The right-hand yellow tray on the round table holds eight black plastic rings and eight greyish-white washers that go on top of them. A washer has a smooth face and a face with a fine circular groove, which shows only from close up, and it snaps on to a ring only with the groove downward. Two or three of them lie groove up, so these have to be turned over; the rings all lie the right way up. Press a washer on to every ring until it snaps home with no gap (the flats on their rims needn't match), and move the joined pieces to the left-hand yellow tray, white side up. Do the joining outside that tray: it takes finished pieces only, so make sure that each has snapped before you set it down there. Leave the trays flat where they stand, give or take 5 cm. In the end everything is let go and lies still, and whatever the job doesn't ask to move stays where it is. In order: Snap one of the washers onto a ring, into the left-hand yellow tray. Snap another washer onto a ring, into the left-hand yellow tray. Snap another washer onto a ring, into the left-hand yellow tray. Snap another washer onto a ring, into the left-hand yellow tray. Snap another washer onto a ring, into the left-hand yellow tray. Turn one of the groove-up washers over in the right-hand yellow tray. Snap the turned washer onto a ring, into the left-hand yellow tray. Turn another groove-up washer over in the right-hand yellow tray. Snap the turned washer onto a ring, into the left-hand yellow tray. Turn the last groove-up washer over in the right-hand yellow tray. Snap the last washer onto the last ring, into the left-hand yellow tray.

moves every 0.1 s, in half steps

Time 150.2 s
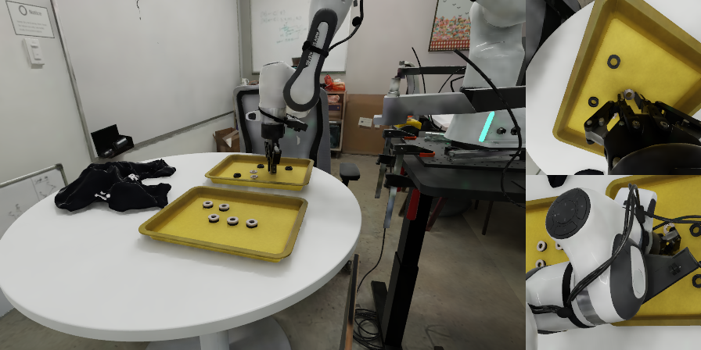C521 R507584473499600501524501403025e576429460

R571428549
R575440542
R563454522
R552468512496496498490
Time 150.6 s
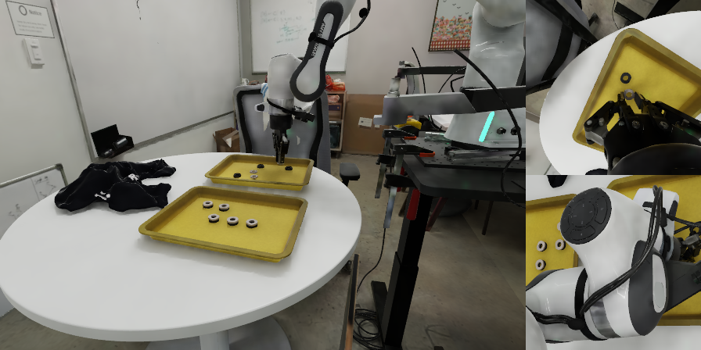C521 R515578483501600501522501402025e581423464

R543476505497494501490
R538482505497494501490
R534482504496494503490
R529482504498494504490
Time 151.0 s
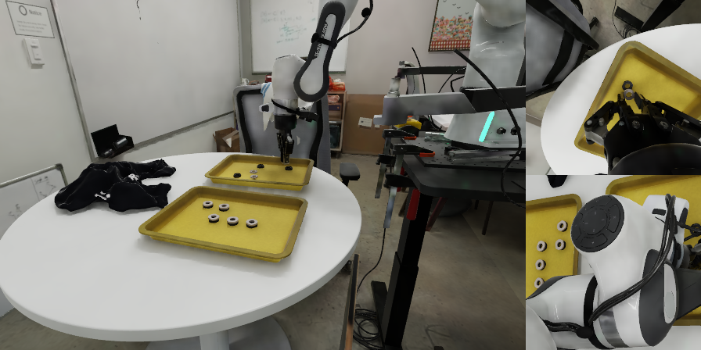C521 R519579485502600501522500403025e582422466

R524480502498496504490
R520484497498496504490
R518488496498496504490
R517492498498494504490
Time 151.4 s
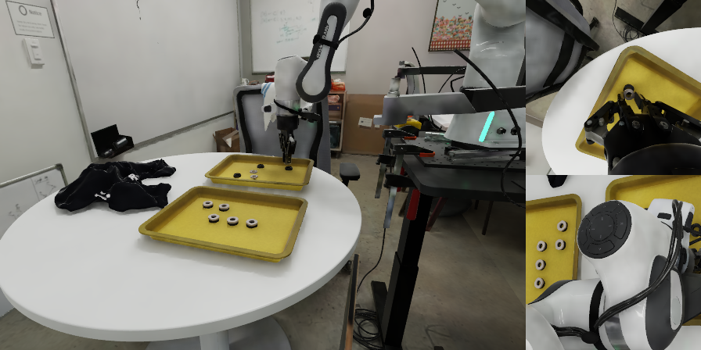C521 R521580486501600501522500402025e582422467

R514492499498494504490
R513490498498494504490
R509490496
R507488495
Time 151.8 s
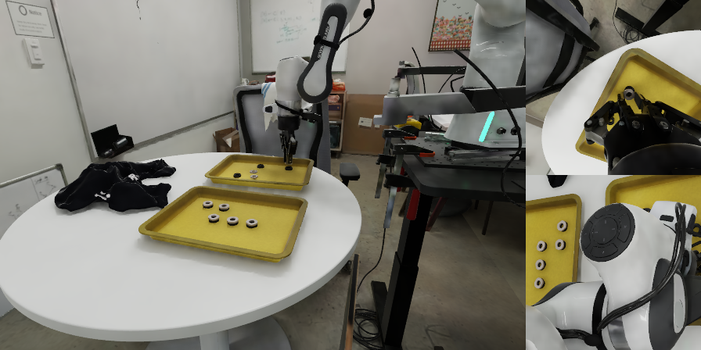C521 R522580486501600501523500403025e583422467

R506488494
R506488494
R506488494
R506488494
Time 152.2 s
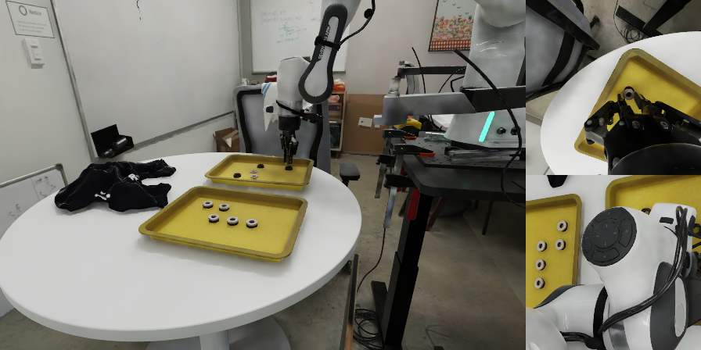C521 R522580486500600500524500403025e583422468

R505486496
R504486497
R501490498
R501494498
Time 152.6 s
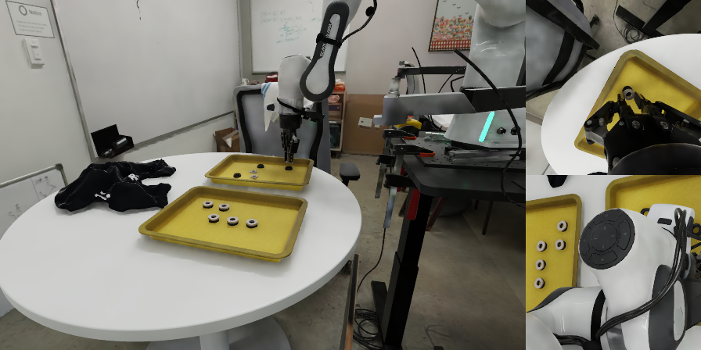C521 R523579486499600500525500403025e584421468

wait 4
R497508501
R497514501
R496518500
R496520500
R496520500
R495520502
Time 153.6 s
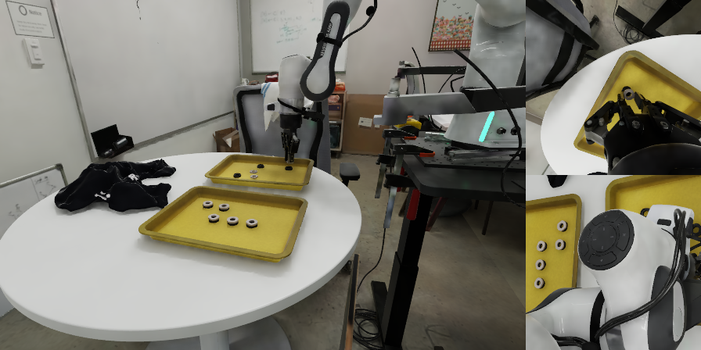C521 R523579485500600500525500403025e584420468

R493518501
R492518502
R492516502
R492516502
R490516502
R490512502
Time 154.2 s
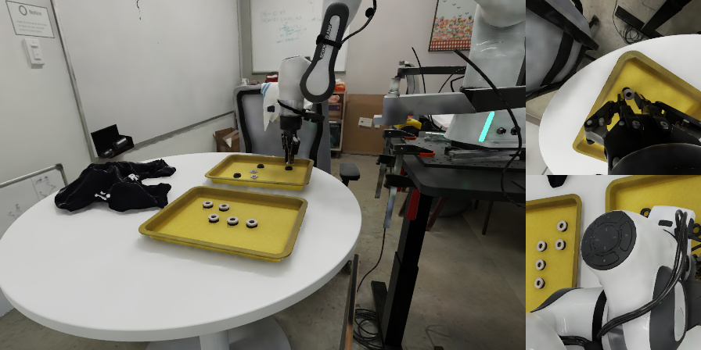C521 R523580485500600500525500403025e583421468

R492508502
R493504501
hold
hold
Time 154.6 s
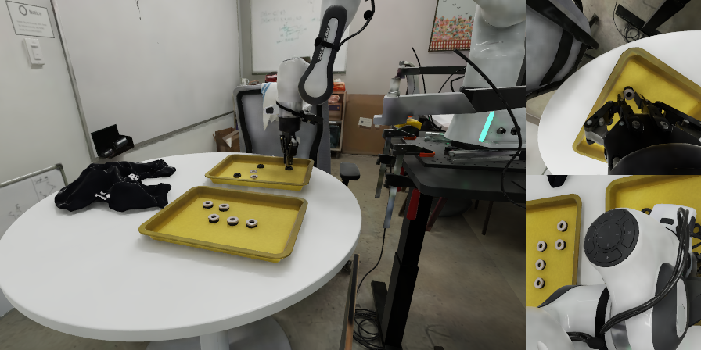C521 R522581486500600500525500403025e583423468

hold
hold
hold
R504498502
R504498502
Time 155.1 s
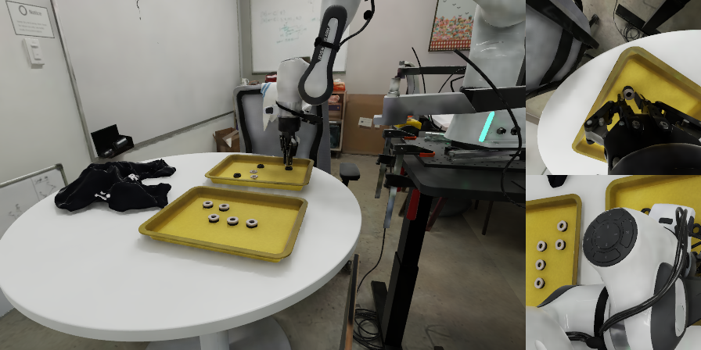C521 R522581485500600500525500403025e582423468

R504498502
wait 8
R501502498
R500504500
R497510501
R496514503
R495520502
R495524502
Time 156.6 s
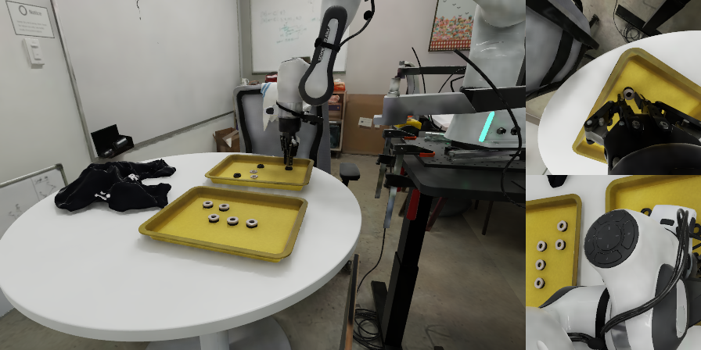C521 R522582486500600500525500403025e582423468

R495528502
R492530502
R492532502
R489534503
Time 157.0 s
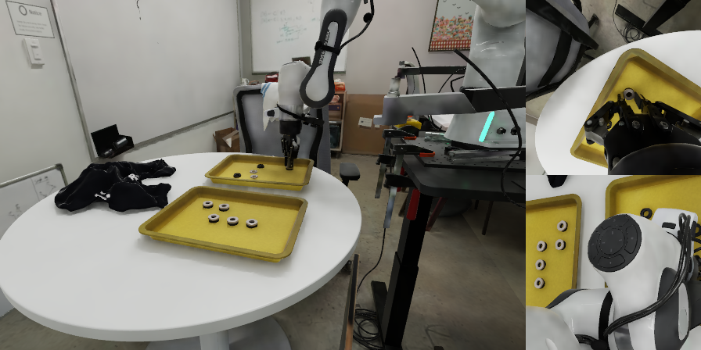C521 R523584485500600500525500403025e582424468

R488534505
R488538505
R488544505
R486548504
R486554504
R486558504
R486564504
R500500500
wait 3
R500486500
R499472497
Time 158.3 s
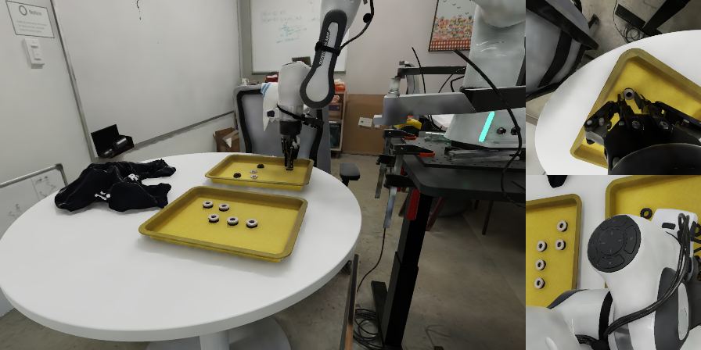C521 R523584485500600500524500403025e582424468

R495452488
R493432478
R492430464
R494436456
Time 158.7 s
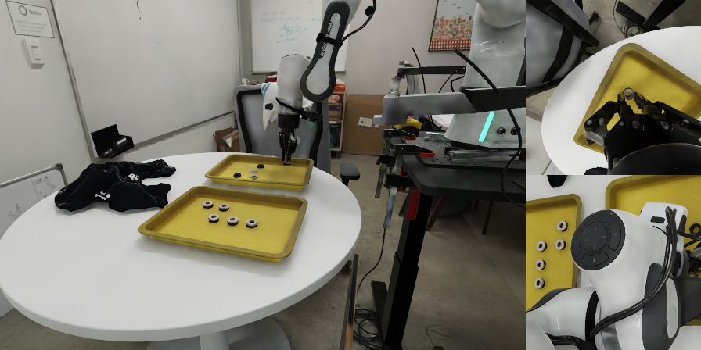C521 R520577483497600500524501403025e584420467

R501456464498500495490
R506472476499500493490
R511484488499500493490
R512490495499500493490
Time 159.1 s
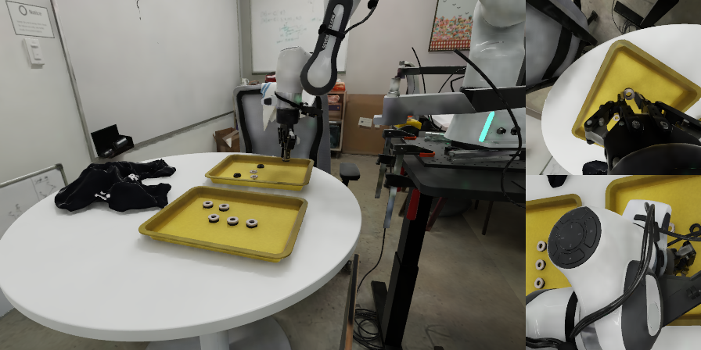C521 R519574479497600500524501403025e585417464

R512492499499500493490
R510492498498500495490
R506492501
R503492499
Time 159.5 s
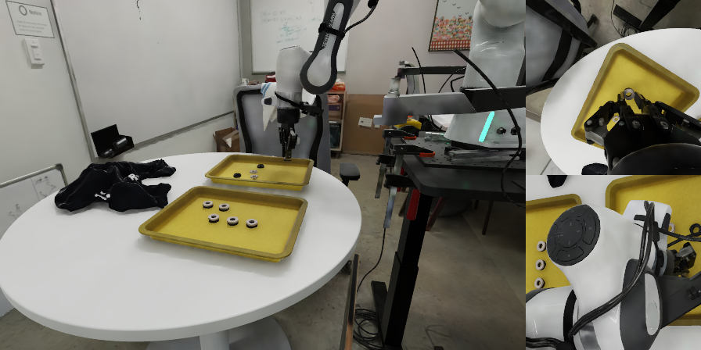C521 R520573479499600500524500403025e585416464

R501496498
hold
hold
hold
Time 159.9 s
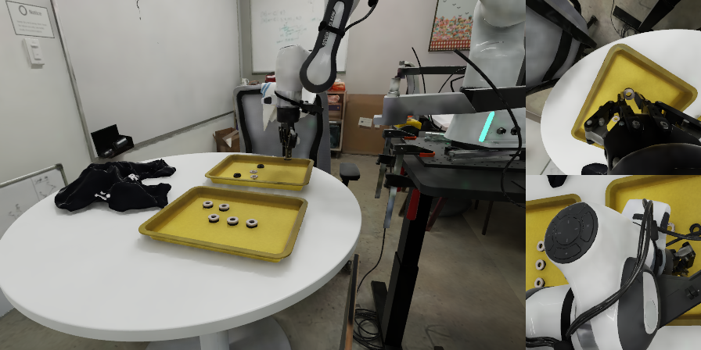C521 R520572479500600500524500403025e586416464

hold
hold
hold
hold
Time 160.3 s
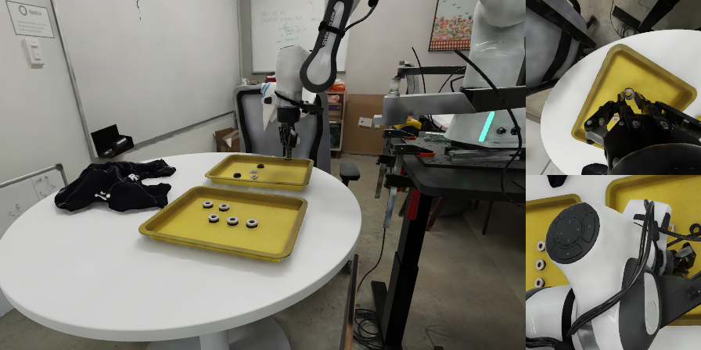C521 R521572479500600500524500403025e586416464

hold
R494488490
R490476481
R478470456
R471466435
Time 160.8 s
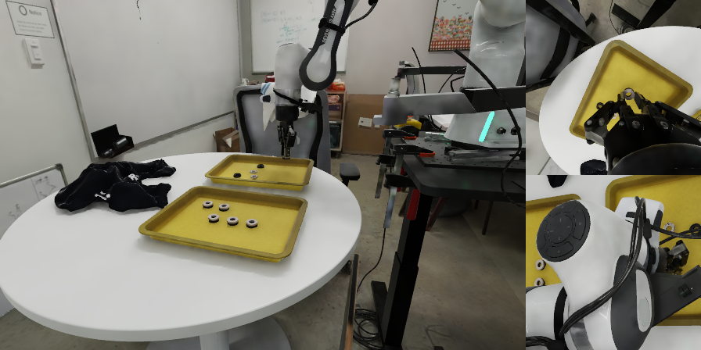C521 R518570476499600499524499403025e586415463

R470468429
R465474420
R464482419
R461486420
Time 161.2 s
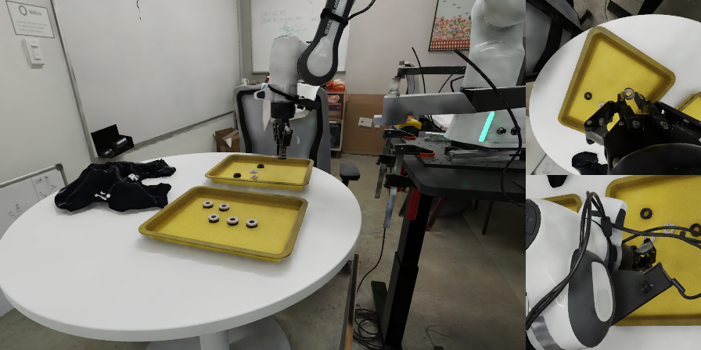C521 R514567464499600499525499403025e586413457

R456492417
R451496417
R450498419
R448504418
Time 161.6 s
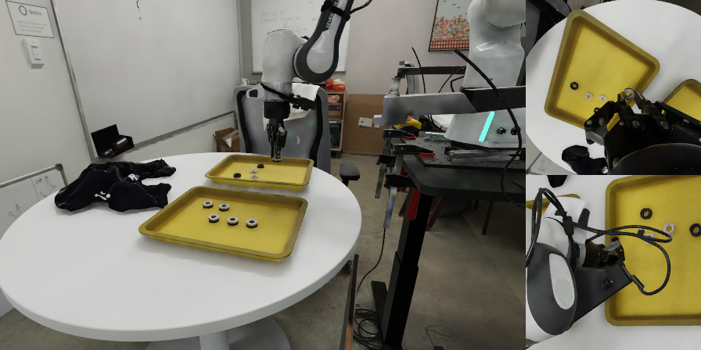C521 R509564451499600499525499403025e584413451

R447512417
R447518417
R445526416
R444530414
